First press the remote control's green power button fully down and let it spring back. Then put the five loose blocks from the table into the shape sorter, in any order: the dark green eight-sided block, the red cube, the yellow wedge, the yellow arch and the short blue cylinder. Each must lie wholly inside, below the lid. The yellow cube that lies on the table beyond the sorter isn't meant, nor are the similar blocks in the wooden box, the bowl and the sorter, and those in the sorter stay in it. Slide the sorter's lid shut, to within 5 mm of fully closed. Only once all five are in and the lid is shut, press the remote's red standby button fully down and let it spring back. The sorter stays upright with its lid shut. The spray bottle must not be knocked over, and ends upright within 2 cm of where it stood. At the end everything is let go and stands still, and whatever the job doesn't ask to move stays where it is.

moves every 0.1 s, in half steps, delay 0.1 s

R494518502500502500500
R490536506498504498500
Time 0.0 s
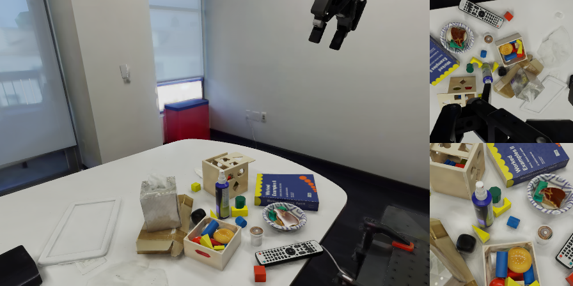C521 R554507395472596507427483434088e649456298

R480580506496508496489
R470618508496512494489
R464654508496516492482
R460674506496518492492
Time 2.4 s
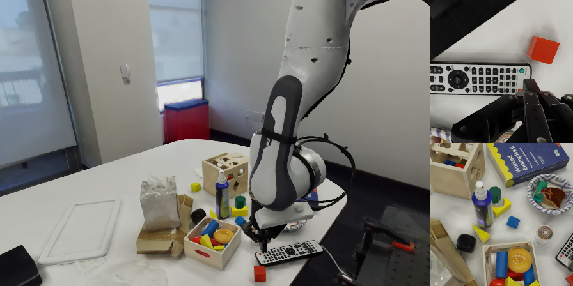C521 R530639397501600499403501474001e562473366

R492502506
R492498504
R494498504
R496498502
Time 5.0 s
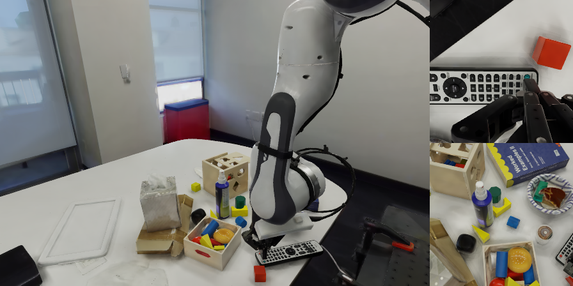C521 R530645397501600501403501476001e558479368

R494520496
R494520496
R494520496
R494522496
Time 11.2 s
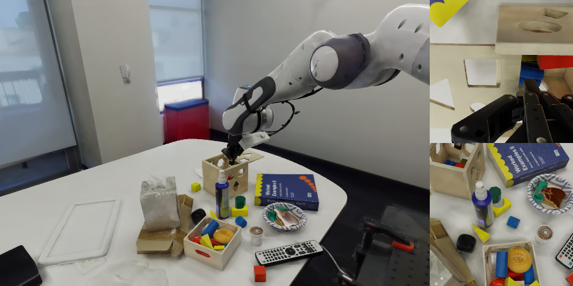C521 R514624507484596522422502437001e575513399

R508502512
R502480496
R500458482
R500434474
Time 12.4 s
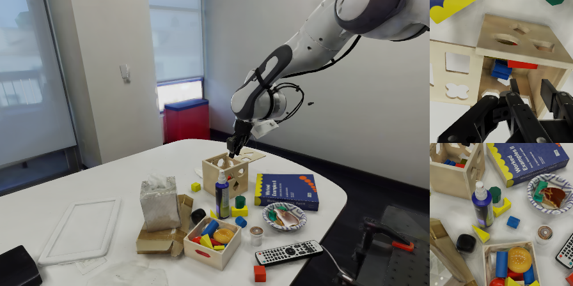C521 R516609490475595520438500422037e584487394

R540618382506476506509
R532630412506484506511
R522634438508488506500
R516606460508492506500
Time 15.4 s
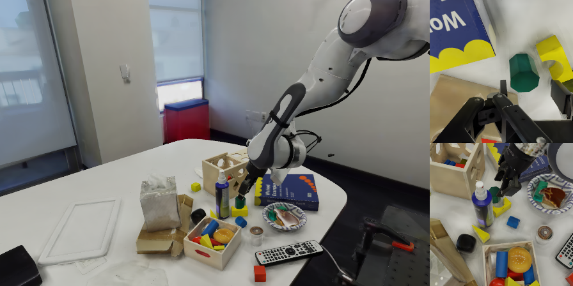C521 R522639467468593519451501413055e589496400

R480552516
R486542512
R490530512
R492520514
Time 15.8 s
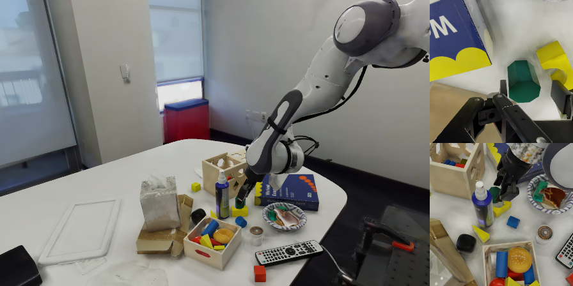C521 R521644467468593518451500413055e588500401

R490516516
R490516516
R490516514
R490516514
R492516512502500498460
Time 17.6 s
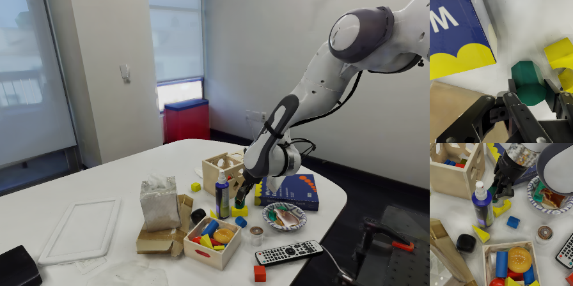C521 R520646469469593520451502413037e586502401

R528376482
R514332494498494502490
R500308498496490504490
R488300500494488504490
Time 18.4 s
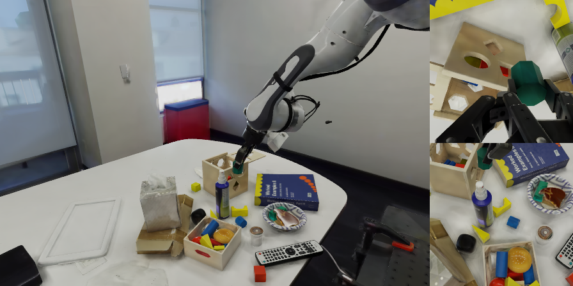C521 R517608477464591520455501411037e595481395

R410444618498464516490
R398492634500464518490
R394528642500464520490
R416546614500472518490
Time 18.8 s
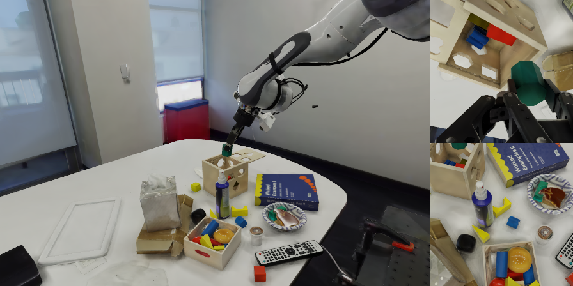C521 R507598490457589514468499405037e596487398

R436546586502478516490
R458524558502486514490
R474500536500490510490
R484480524500492506490
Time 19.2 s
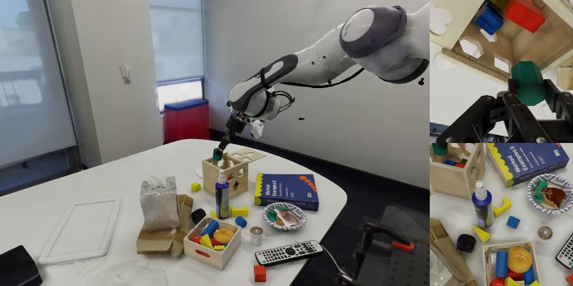C521 R499608500451587510476498403037e592506404

R488470516500492504490
R490468508500492504490
R490470504500492504490
R494478502500494504490
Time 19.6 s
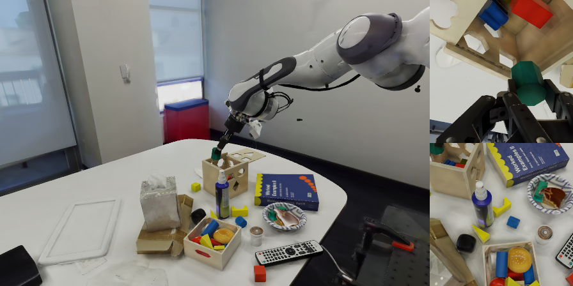C521 R498607503450586510477498403037e591509404

R500488502
R504496500
R504500498
R502502498
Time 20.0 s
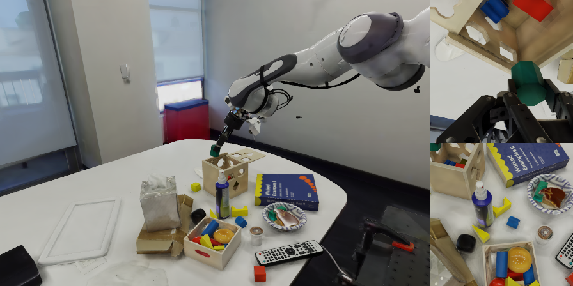C521 R497605503449586509480498402037e591509404

hold
hold
hold
hold
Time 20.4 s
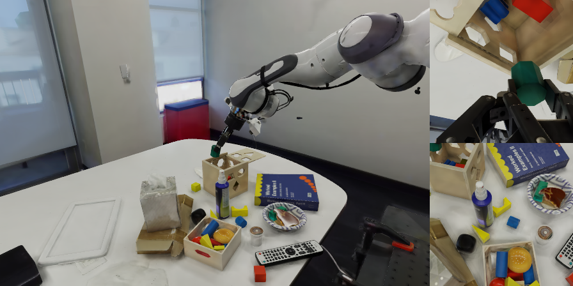C521 R497605503449585509480498402037e591510405

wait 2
R496522506504498498490
R492546512506494496490
R492572512506496496490
R492588514506498496490
R494598516506500496490
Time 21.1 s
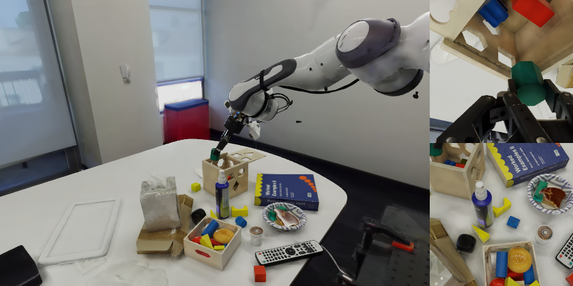C521 R497610502449585508482498402037e591513405

R494596518508500496490
R494590522508502498490
R494584524508502498490
R496572524508502498490
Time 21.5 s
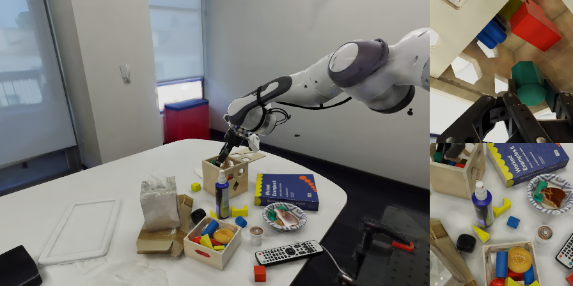C521 R497624501449586506483497402037e588524404

R496562524508502498490
R500542516508502498490
R502522510508502496490
R502508510506500496490
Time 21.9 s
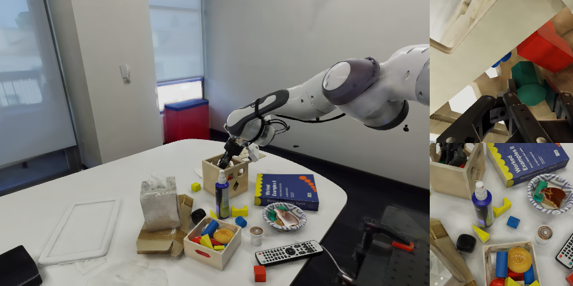C521 R497633502449585507482498402037e586532403

R500500512508500496490
R500500512508502496490
R500500510506502496490
R500500510506502496490
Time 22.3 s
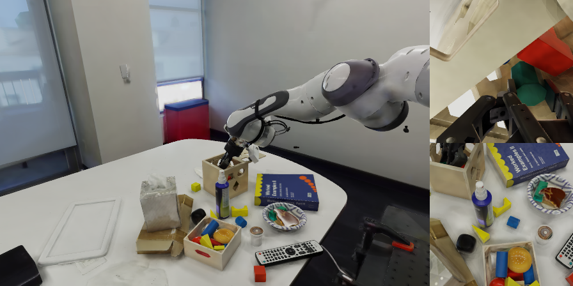C521 R497633502449585508483498402037e585533403

R500500510506502496490
R500500510506502498514
R500500508504502498509
R502500504502502498509
hold
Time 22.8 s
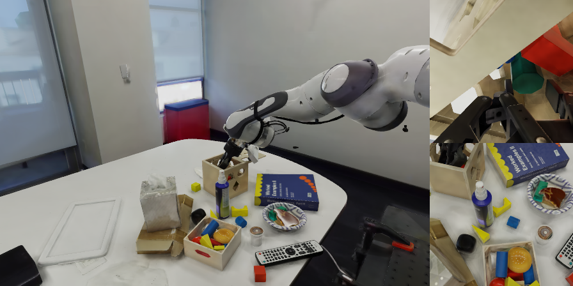C521 R497633503449586510482501402044e585533403

hold
hold
hold
hold
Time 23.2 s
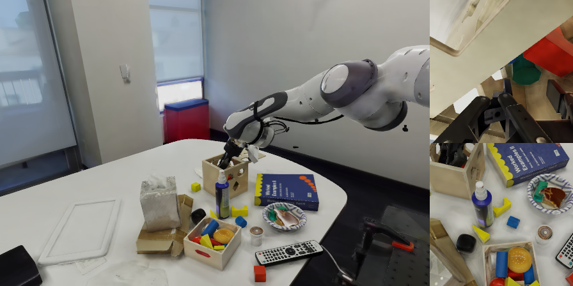C521 R497633503450586511482502402046e585533403

hold
hold
hold
R504476490
R510454482
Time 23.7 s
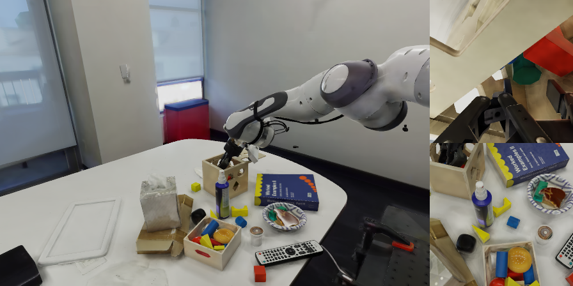C521 R497633504450586511481502402046e585532403

R510428482
R514412480
R518406476
R522408472494500498500
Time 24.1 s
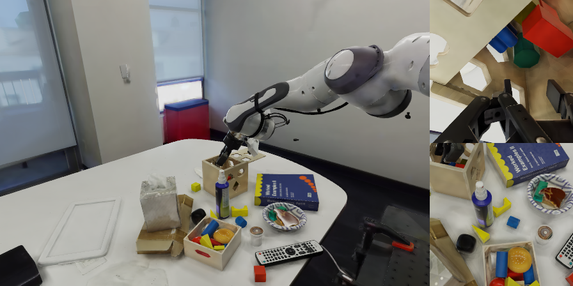C521 R497624504450586512481503402046e587524404

R548424444490508496500
R574438420484518494500
R602452384478530492500
R622456356474538488500
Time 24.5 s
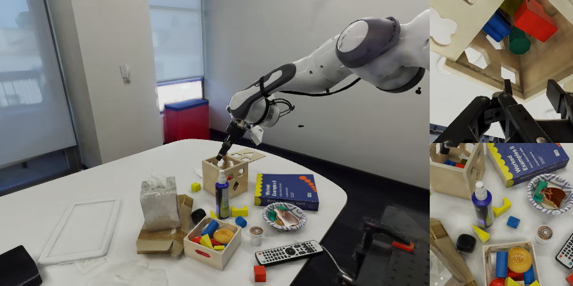C521 R502613501452587513475500403046e592508404

R612472334472544486500
R594494312470548482500
R566520290472552482500
R546530288476554482500
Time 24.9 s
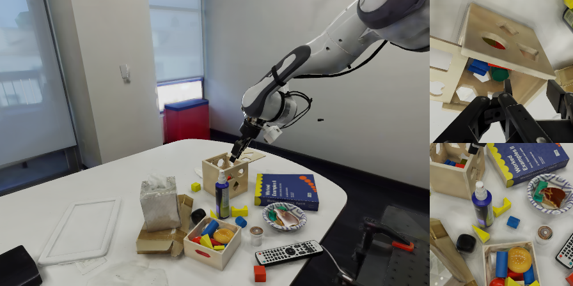C521 R516611484460591512453491412046e596488399

R528536288480556484500
R520540292482554484500
R516540298484554484500
R514542304486554484500
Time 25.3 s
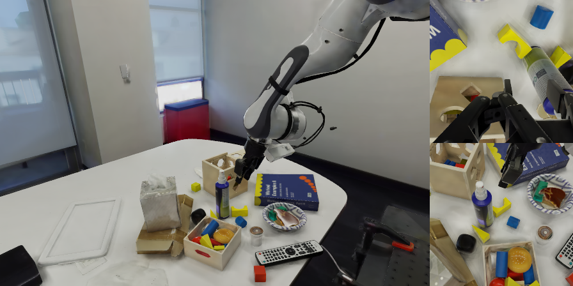C521 R521619456472595511429487430046e588476389

R510542306488556486500
R508544308490556486500
R508548308490554486500
R508550310492554486500
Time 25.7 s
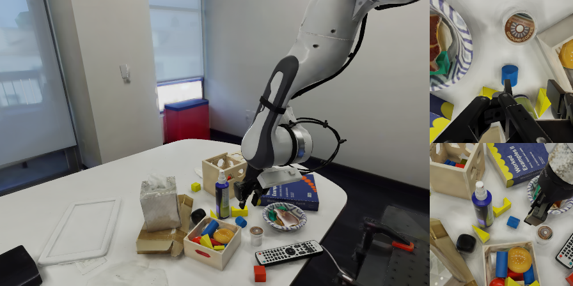C521 R523627429483598511411490455046e573472377

R508552314494554486500
R508554316496554484500
R506554338498546486500
R504552358498540488500
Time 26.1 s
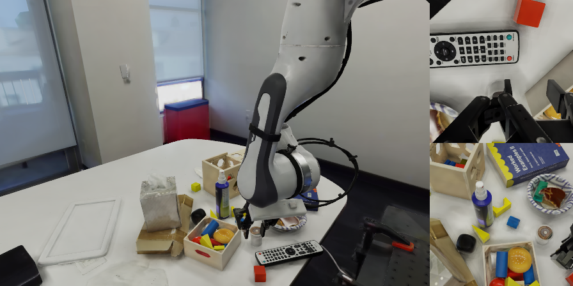C521 R524634402494599511402496483046e559472362

R504542400500528492500
R508532434500518494500
R508522464498508496500
R506516478
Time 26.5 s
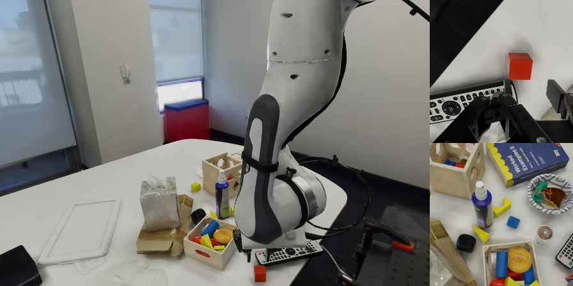C521 R525639388500599512400500499046e551475350

R502514484
R498512482
R498514480
R496512478
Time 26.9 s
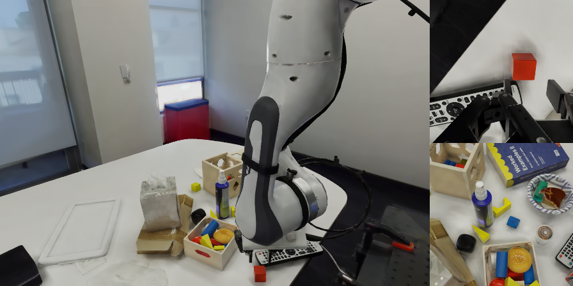C521 R526639388500599513400500501046e550475350

R494510482
R494508488
R494504496
R494502502
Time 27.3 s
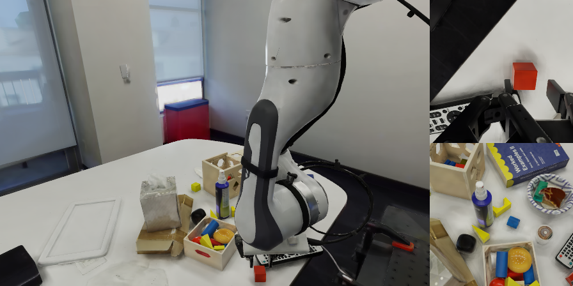C521 R526640385501599511400501500046e550476349

R494500504
R496500504
hold
hold
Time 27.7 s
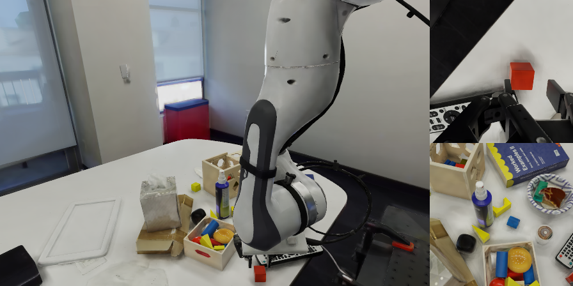C521 R525640385500599511400501499046e550476350

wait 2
R504508506
R504516510
R504536510
R500554508
R498554504
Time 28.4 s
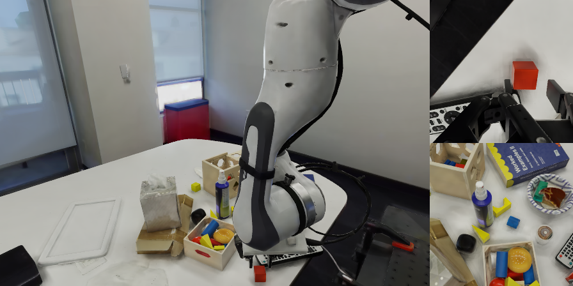C521 R526643386501599511400501500046e549478351

R496550506
R496532504
R496518502
R496506500
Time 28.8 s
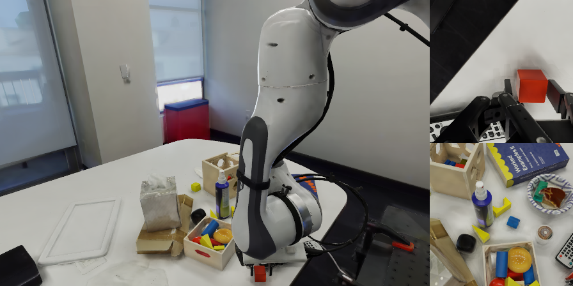C521 R527649386502600509400502500046e547484355

R494500500
R494498502
R494498502
R494498502
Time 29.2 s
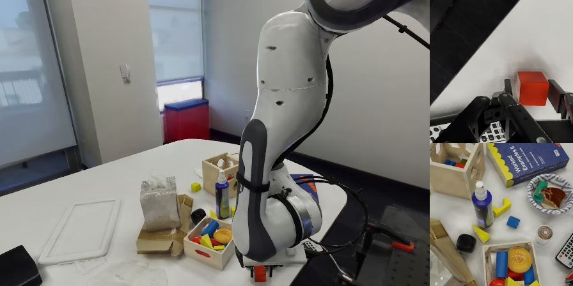C521 R527650386502600510400502500046e547485356

hold
R500500500502498502460
R504500500500500500460
R506500498500502500460
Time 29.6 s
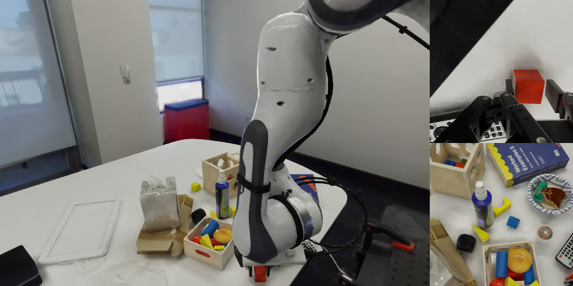C521 R526650387500599511400501499038e547485356

R504498498500502500468
R504498496500502500471
R504498496500502500471
R504498496500502500471
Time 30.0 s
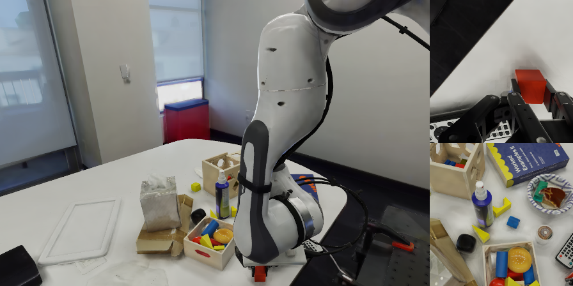C521 R526650387500599511400500499030e547485357

R502498498
hold
hold
hold
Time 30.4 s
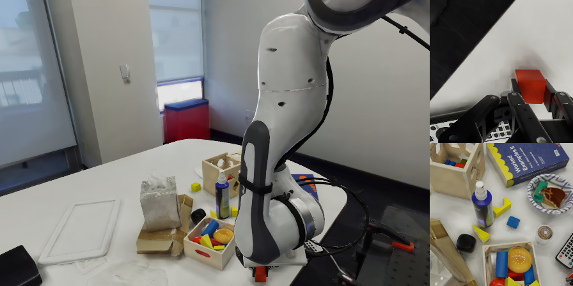C521 R527650387500599511400500500030e547484356

R504474494
R508448490
R506412498500498500490
R500382508500496500490
R494376548500488496490
R488380580500480494490
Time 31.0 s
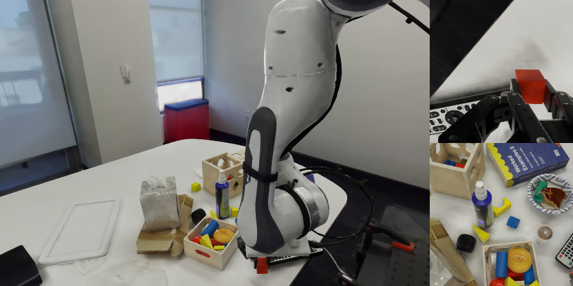C521 R527641389500599513400500499030e550478353

R482400616500472492490
R482418638502466492490
R478434656502462490490
R472442664502462490490
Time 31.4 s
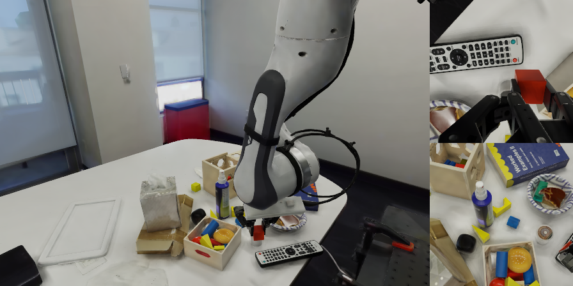C521 R526627405502599515401504487030e556469348

R466446668502460490490
R462448674502460490490
R462452678504460488490
R464456680504460488490
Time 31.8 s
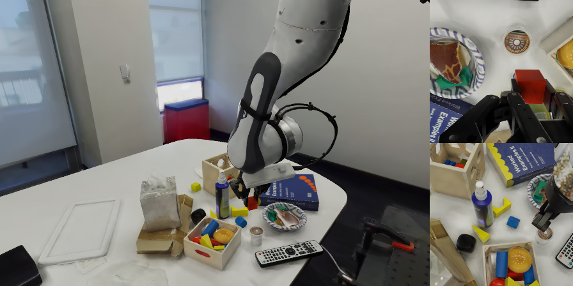C521 R524618429502598518405508470030e558468354

R462460680504460486490
R462462682504460486490
R460466684504458484490
R458470686504458484490
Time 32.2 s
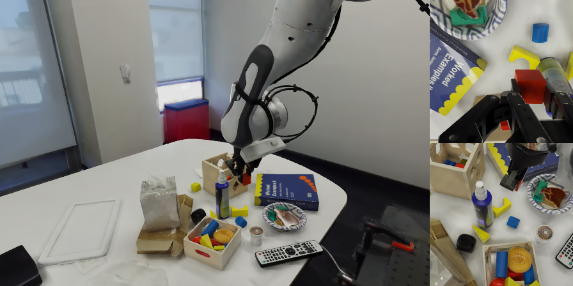C521 R522611454504598522412513454030e560473363

R454480690504458484490
R450490692504458484490
R444504692504458486490
R438516690502460486490
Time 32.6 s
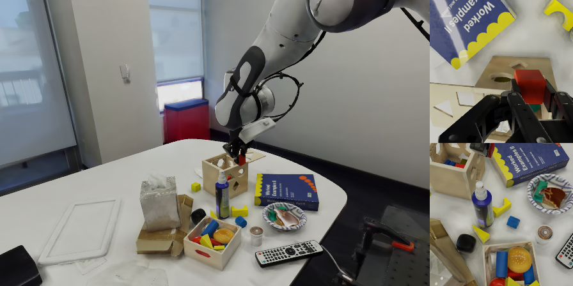C521 R520606480506596526423521440030e560482374

R444524650502466488490
R448526614500472490490
R454522566500480494490
R456514534500484496490
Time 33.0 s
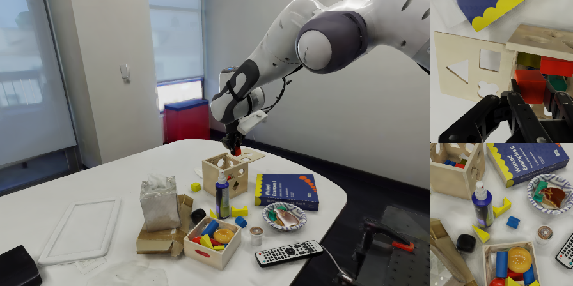C521 R517607501508596528432525431030e561498385

R460506512498488496490
R464500502498490496490
R470498498498490498490
R474498498498492498490
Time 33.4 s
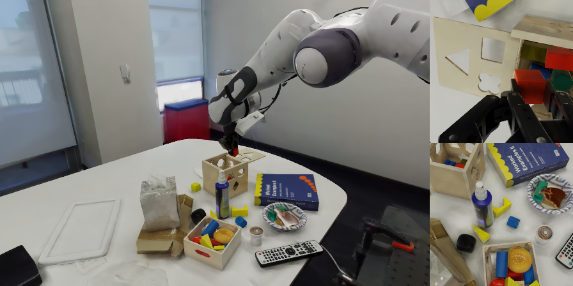C521 R515609504508596529434526430030e562504387

R478498498498492498490
R482498498
R488498500
R494500500
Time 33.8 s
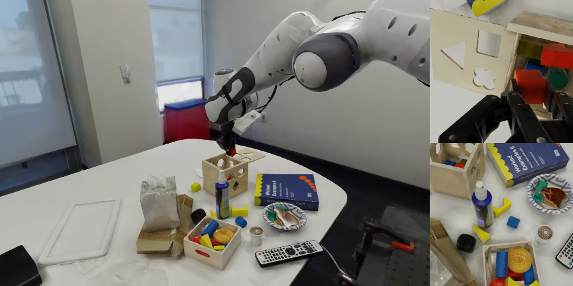C521 R513609504508596528436526427030e561505388

hold
hold
hold
hold
